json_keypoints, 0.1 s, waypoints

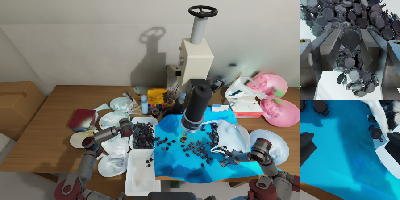R 321 -460 159, 30 3 -95, 61 -77 17, 82. L 542 184 131, 31 -21 -93, -58 -82 -1, 23. Camera -53 62 1222, 66 3 -75, 3 -100 -1
{"right": {"points": [284.6, -463.5, 273.6, 289.4, -420.6, 150.6, 351.7, -499.6, 167.7]}, "left": {"points": [505.5, 208.8, 242.6, 529.9, 165.8, 131.1, 554.9, 201.3, 131.3]}}

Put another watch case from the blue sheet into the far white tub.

{"right": {"points": [284.6, -463.5, 273.6, 289.3, -420.6, 150.6, 351.6, -499.5, 167.7]}, "left": {"points": [517.1, 228.1, 227.4, 545.0, 189.0, 116.3, 562.9, 214.4, 116.2]}}
